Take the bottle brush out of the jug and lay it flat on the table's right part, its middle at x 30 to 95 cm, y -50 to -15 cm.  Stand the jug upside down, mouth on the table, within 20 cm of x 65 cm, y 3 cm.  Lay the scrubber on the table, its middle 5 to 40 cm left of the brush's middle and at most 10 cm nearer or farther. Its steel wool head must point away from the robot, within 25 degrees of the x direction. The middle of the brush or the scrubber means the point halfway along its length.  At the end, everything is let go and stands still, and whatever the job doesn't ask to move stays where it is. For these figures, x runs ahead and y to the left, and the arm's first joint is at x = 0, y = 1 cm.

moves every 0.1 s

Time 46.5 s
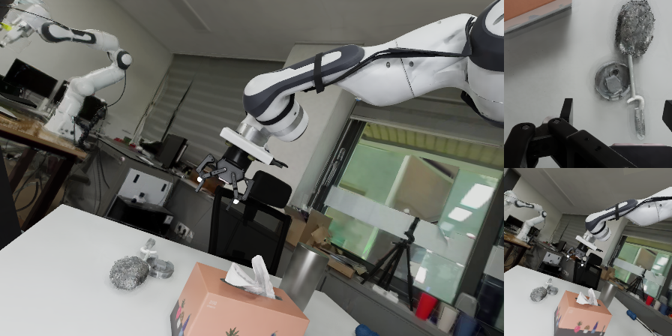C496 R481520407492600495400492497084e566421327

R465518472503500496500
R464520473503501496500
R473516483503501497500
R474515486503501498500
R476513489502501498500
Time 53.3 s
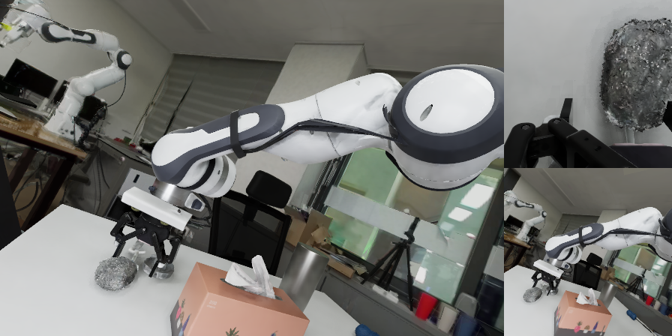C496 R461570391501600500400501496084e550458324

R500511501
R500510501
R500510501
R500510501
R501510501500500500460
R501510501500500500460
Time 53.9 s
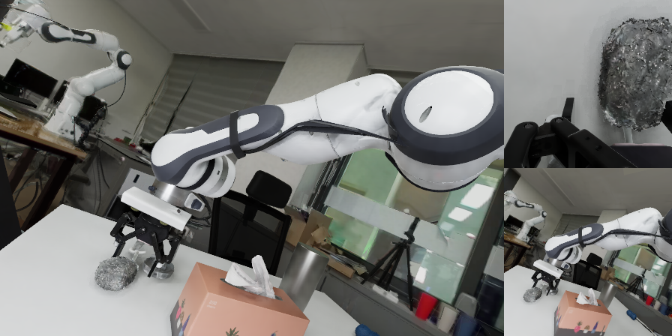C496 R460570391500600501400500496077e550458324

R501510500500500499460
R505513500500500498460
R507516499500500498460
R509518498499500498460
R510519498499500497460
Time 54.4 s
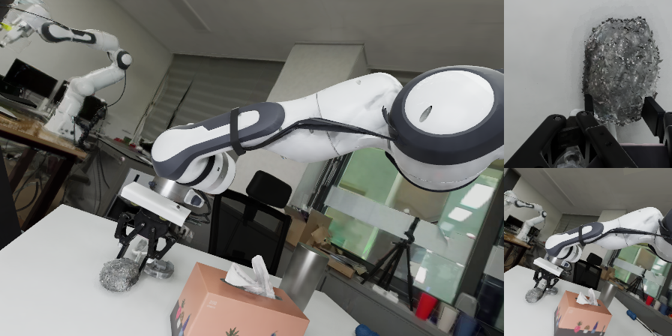C496 R458568392498600501400499496049e550458324

R510519497499500497460
R510519497499500497460
R510519497
R510519497
R510519497
R510519497
R510504497
R510489497
R511474497499502497490
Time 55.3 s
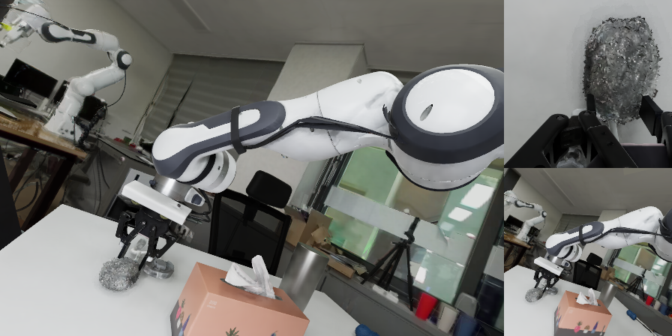C496 R458567392498600502400498496043e550457324

R512463495499504497460
R515454492499510497460
R517447490499515497467
R520443487498521497474
R522442484498525497480
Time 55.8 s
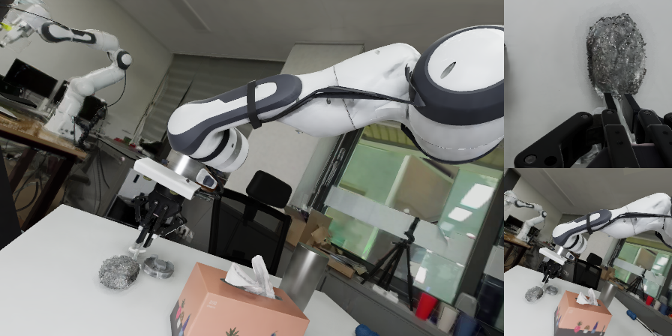C496 R460552393499600502401498510008e551445323

R523443481498528497489
R523444479498529498500
R520457481498523498500
R517469483497516498500
R514482486497510499500
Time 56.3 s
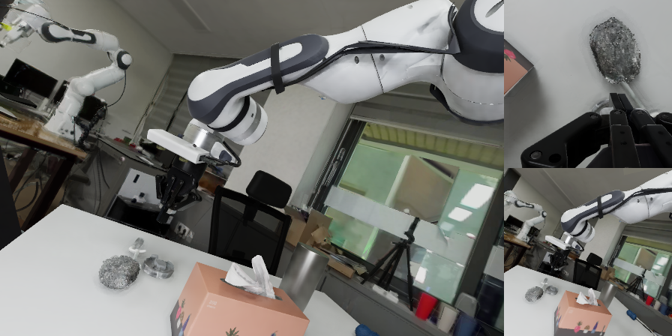C496 R464537390500600502407499536000e553431318

R511491489498506499500
R508495491498504499500
R505495492
R503493493
R502492494
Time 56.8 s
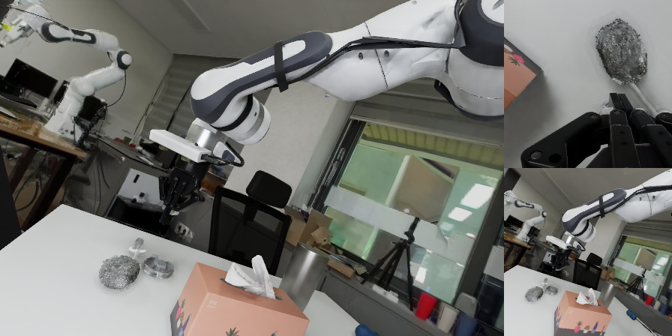C496 R466537389501600501408501540000e554429318

R502492494
R502494495
R502497497
R502499498
R501501500
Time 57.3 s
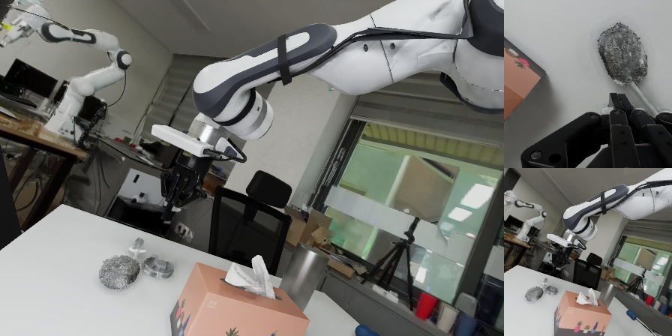C496 R467535387501600500409501541000e554427316

R500502501
R499502501
R498501501
R498501501
R498501501
R498501501
R498501501
R498501501
R498501501
R498501501
R498501501
R498501501
R498501501
R498501501
R494509501500493500540
R491517500500487500540
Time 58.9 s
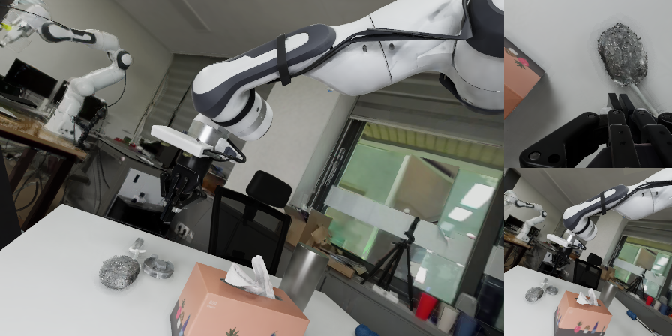C496 R466536387501600500408501539007e554428316

R488524500501481500540
R486528501501478500540
R485529504502477501540
R484529507502477501540
R484528508502477501540
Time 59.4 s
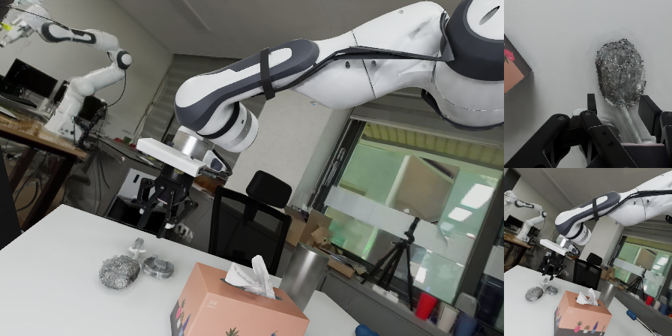C496 R462545385502600499401502514048e551435318

R483528509502477502540
R485528509502479502532
R486529509503482502524
R489535510503486502516
R491537510503490502508
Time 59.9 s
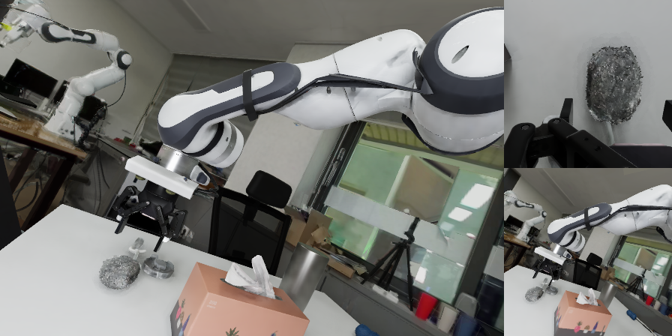C496 R458556385502600500400502493084e549445320

R493533509502493502500
R494530510502496502500
R495525510502497502500
R495520510502497502500
R495517509503498502500
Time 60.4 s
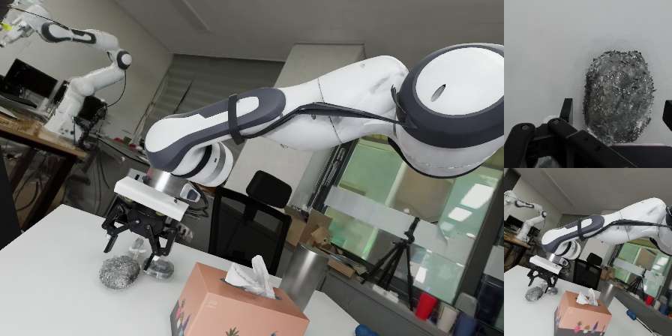C496 R458567385502600500400502490084e548455321

R495514508503498502500
R495512507502498502500
R496508507502498502500
R496508507502498502500
R497508507502498501500
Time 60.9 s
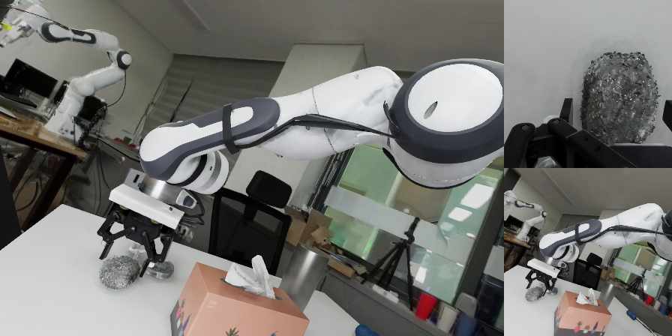C496 R457571385502600500400502490084e548459321

R497509507502498501500
R498509507502498501500
R499506506
R499504506
R499501506
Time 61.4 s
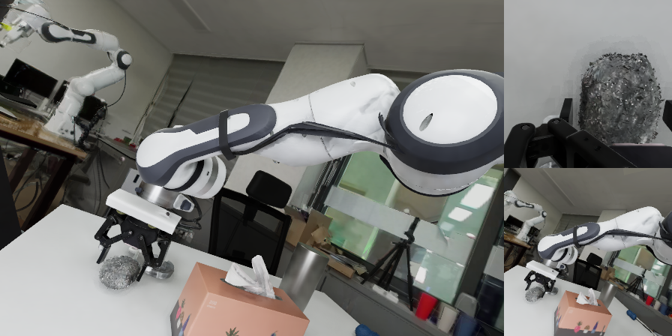C496 R457573386501600500401501490084e548462321

R499500506
R500500506
R500500506
R500501505
R499501504
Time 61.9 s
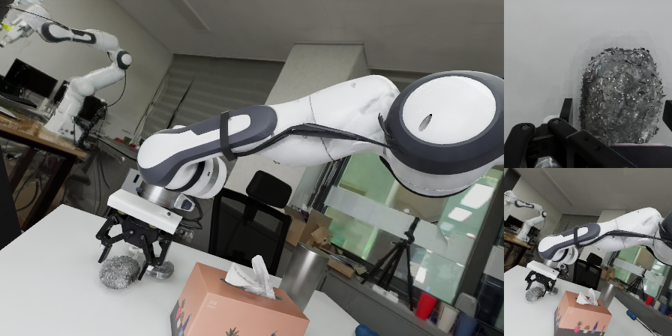C496 R457573387501600501401501489084e548462322

R499501502
hold
hold
hold
hold
hold
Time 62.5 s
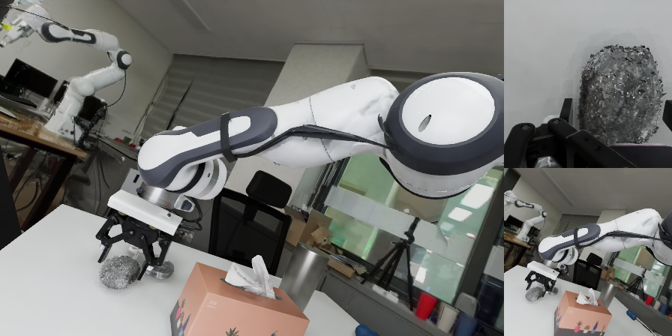C496 R457573387500600502401501488084e548462322

R500500500500500500460
R500500500500500500460
R500500500500500500460
R500500500500500500460
R500500499500500500460
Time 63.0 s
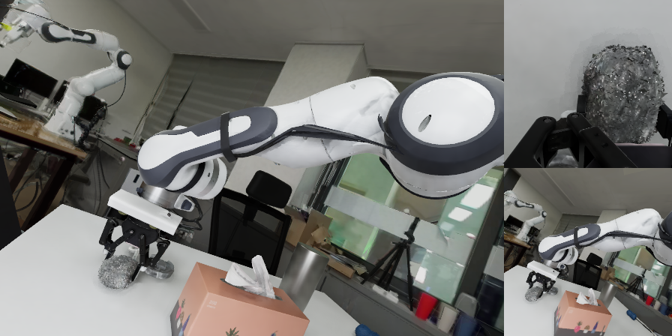C496 R457573387500600502401500488061e548462322

R501501499500500500460
R501500499500500500460
R501500499500500500460
hold
hold
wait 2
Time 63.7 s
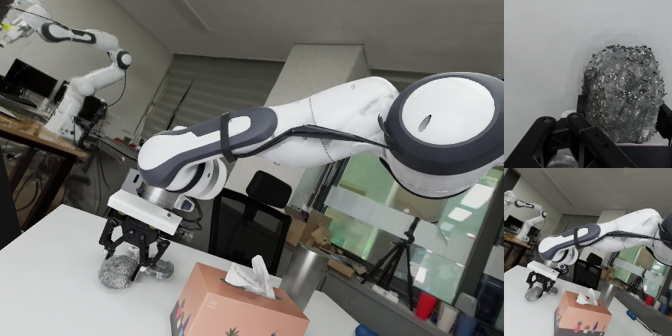C496 R456573387500600502401500488061e548461322

R501485499
R501470499
R502456498500502499490
R504444497499504499490
R509439493499511499490
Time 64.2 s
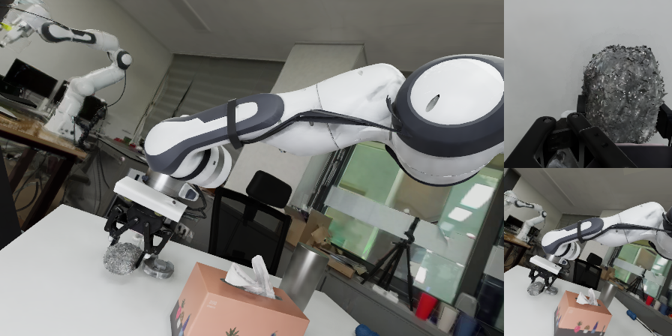C496 R455564389498600503401498489061e548455322

R515439489498517498490
R520441486498523497490
R523443483498527497490
R524447483498528497490
R524450482497528497490
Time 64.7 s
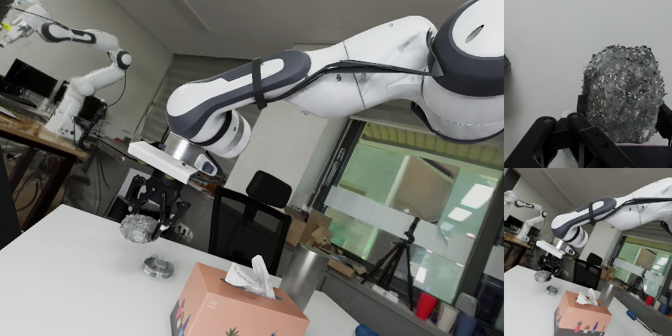C496 R457546387499600504401498515061e550438319

R520463485497520497490
R516476488498513498490
R512486491498508498490
R510492493498506498490
R507494495498505499490
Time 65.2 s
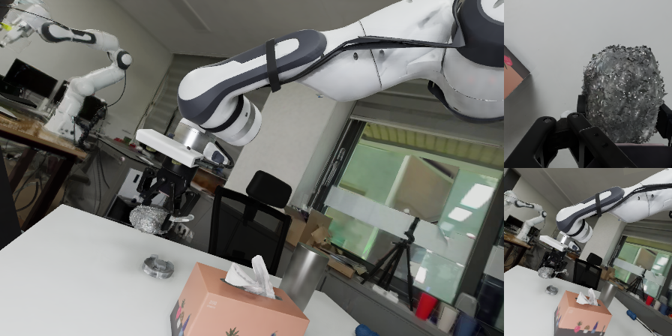C496 R461540385500600503403500526061e552431316

R505492496499504499490
R503491496499503499490
R502492496
R501495497
hold
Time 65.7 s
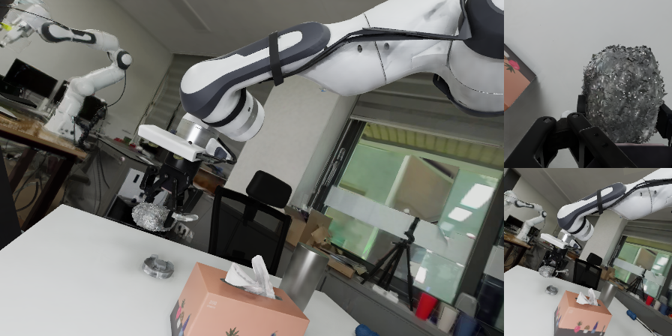C496 R462538383501600502404501529061e552429315

hold
R500503501
R499502501
R498502501
R498501501
R498501501
R498501501
R498501501
R498501501
R498501501
R498501501
R498501501
R498501501
R498501501
R498501501
R509495510500504501490
R520490518500508501490
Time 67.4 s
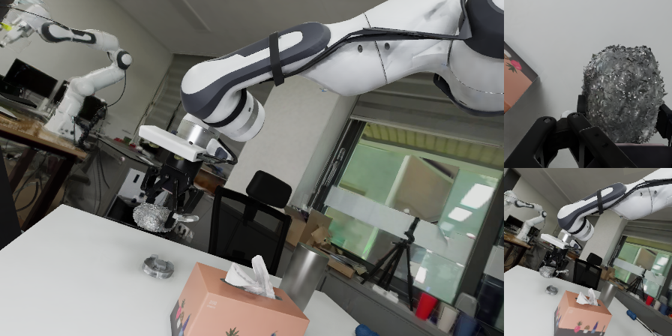C496 R463538384502600502405501530061e552428315

R531484525500512500490
R538478528500515500490
R542474525500516500490
R544473521499516500490
R546473518498516500490
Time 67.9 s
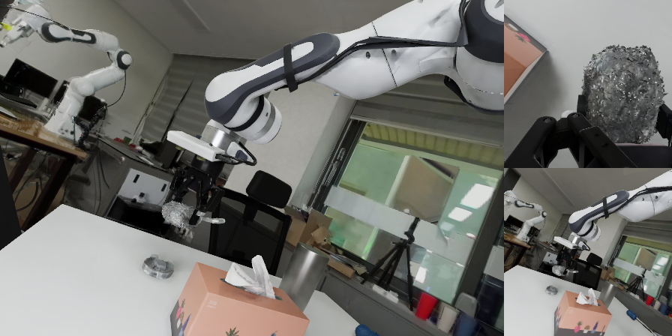C496 R474532397501600503411500546061e556425318

R546474516498516500490
R547474516498516500490
R546475515498516500490
R546475515498516500490
R546475515498517500490
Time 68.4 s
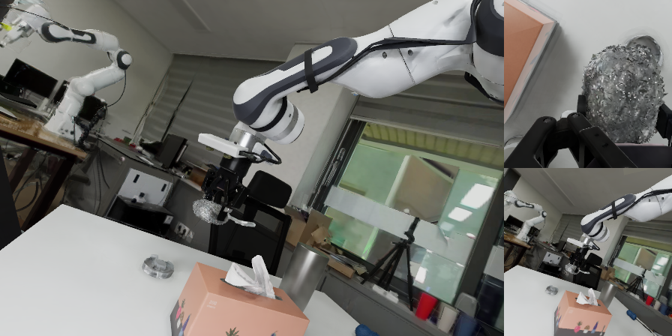C496 R488525408501600503421499561061e562419320

R545475515498517500490
R545475515498517500490
R544475515498516500490
R544476515498516500490
R543476515498516500490
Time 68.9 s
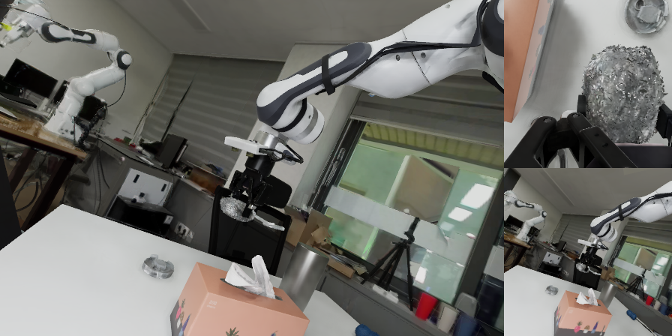C496 R502517418502600503434500575061e567415322

R543476516498516500490
R542476516498517500490
R542477517498517501490
R541478517498518501490
R541479518499518501490
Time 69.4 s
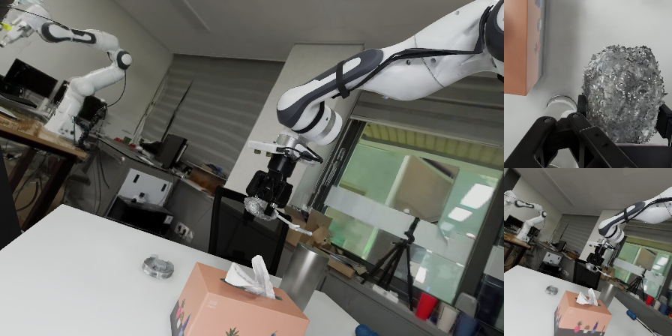C496 R517510427503600502450500587061e572412324

R541480519499519501490
R540482520499520501490
R541484520498521501490
R541485520498521501490
R542488521499522501490
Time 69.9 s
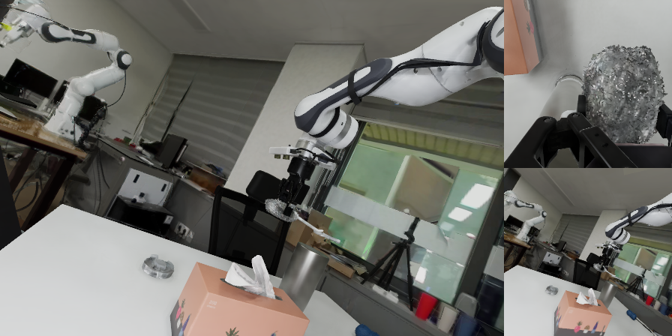C496 R532505436502600501472500596061e576412327

R542491522499523501490
R542494523499524500490
R541497523499525500490
R541500524499525500490
R541503525499526500490
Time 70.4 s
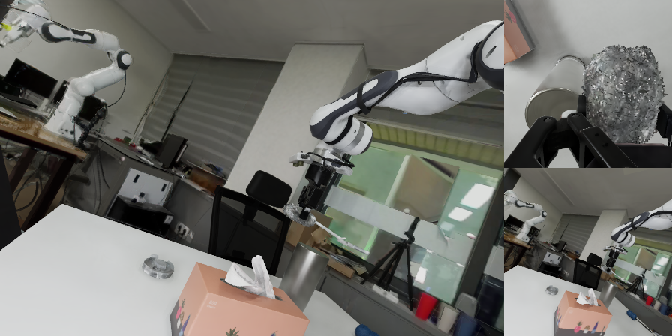C496 R548503445502600500501500600060e580413331

R542505525499526500490
R542506525499527500490
R542509524499527500490
R542511523499528500490
R541515522500528500490
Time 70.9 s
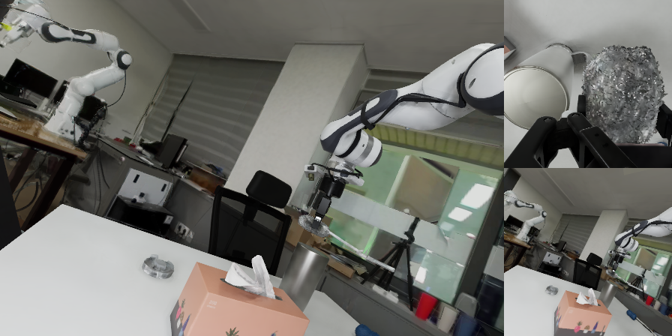C496 R564506453502600499533500594060e583418336

R541517521500528500490
R540522518500528500490
R539525517500527500490
R537529515500526500490
R536532514501525500490
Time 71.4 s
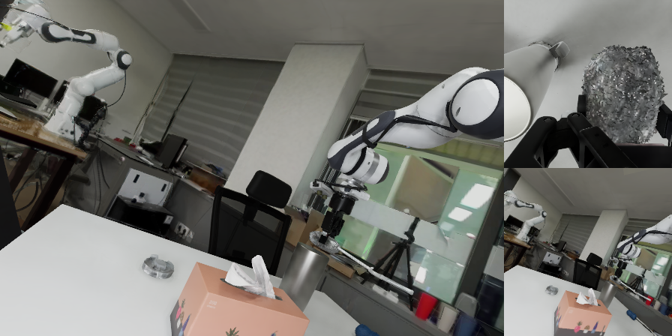C496 R578515458502600497561501579060e586423342

R533535512501524500490
R531538509502523500490
R528540506502522500490
R527542503502520500490
R525543499501519500490
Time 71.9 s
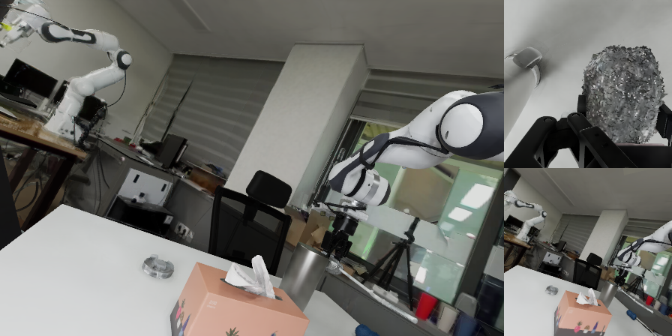C496 R588530459501600497579501561060e587430346

R524543497501518500490
R523543496502518500490
R523543495502518500490
R523543495502517500490
R524543494501517500490
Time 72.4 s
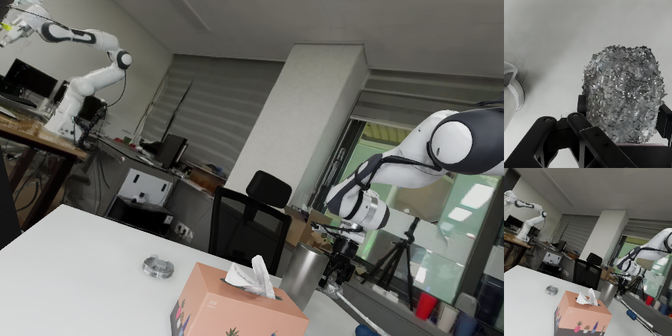C496 R595547457501600496590501544060e587436348

R523544495501516500490
R521542496502515500490
R515531498502511501490
R510527499502508501490e498516503
R506524500502506501490e497515503
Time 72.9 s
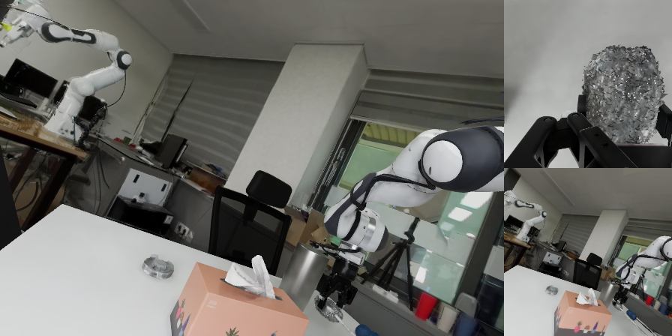C496 R601561455500600496595501532060e588443351

R505521502502505500490
R506520503502503499490
R505513504502502499490
R505511505502502499490
R504508506
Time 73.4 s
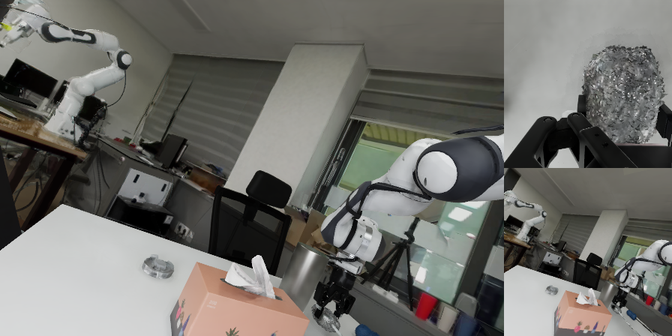C496 R601568454500600496595501530060e587447351

R504508506
R505509506
R505510505502502500490
R505510505502502500490e498513501
R505508506502502500490e497511501
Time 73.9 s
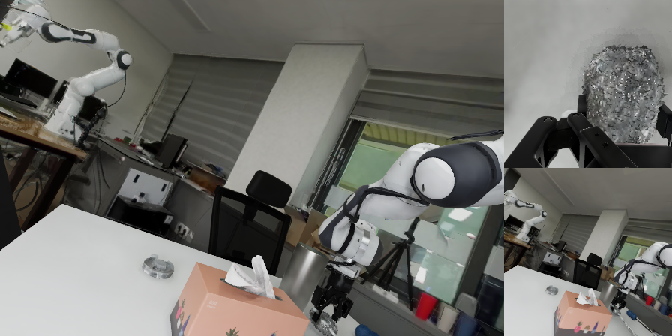C496 R601571454500600496596501529060e587450352

R506505506
R505502504
R504500503
R504498502
R504499502
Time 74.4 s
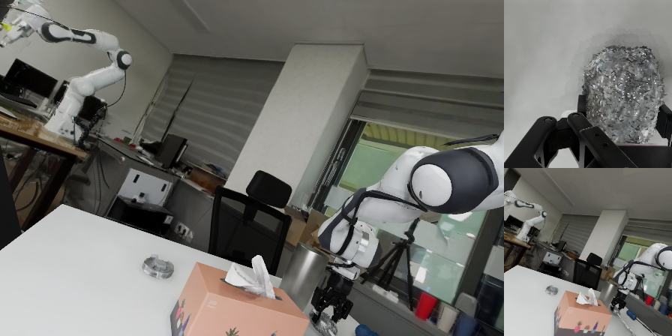C496 R602572456500600497596501529060e586452352

R503499501
hold
hold
hold
R500501499500500500524
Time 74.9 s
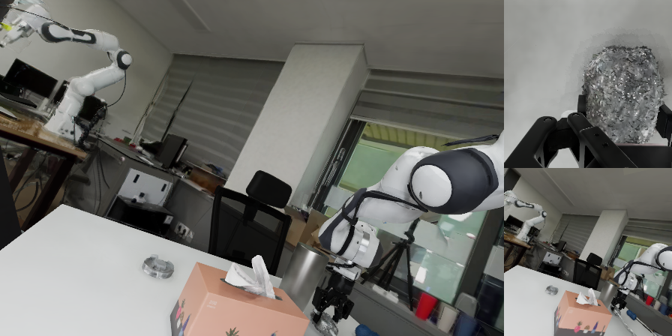C496 R602572456500600498596500529060e586452352

R500500500500500500524
R500500500500501500524
R500500500500501500518
R500500500500501500510
hold
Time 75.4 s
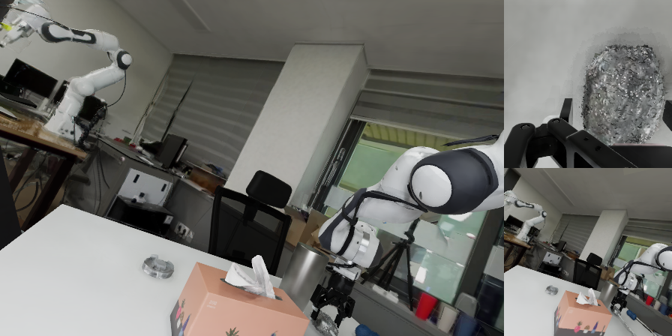C496 R602572456500600498596500529084e586452352

hold
hold
hold
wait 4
R500485500
R500470500
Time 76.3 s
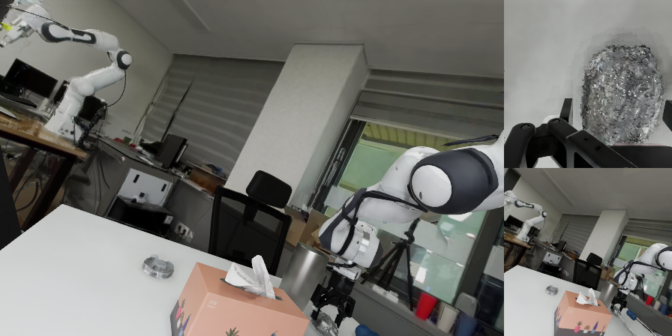C496 R603571456501600498596500528084e586451352

R499456499
R497447495
R498442489
R499442484497500501500
R501443480497499501500
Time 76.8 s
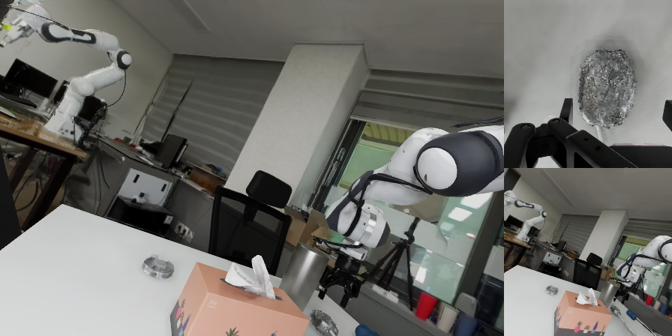C496 R602554459501600501596499528084e585443349

R502445478497499501500
R502446477497499501500
R502446476496499501500e493459480
R502448476496498501500e494461480
R502450477497498501500
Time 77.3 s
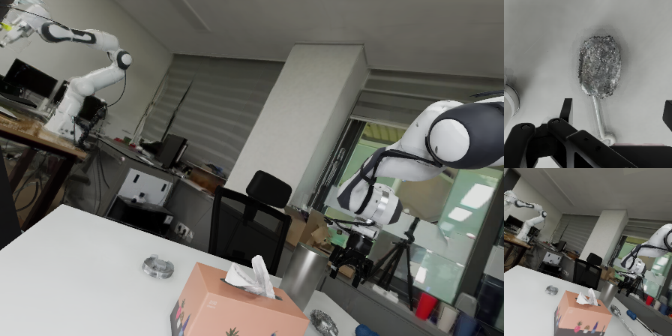C496 R603535457501600500596499526084e583432345

R500465480497498501500
R500480481497498501500
R501491483497497501500
R502497485497497500500
R502498486497497500500
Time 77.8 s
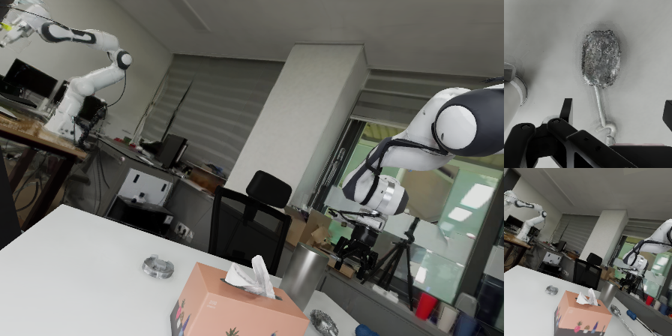C496 R603529455500600499596500526084e583427342

R501497488498497500500
R499495490
R498495492
R498496495
R498498498
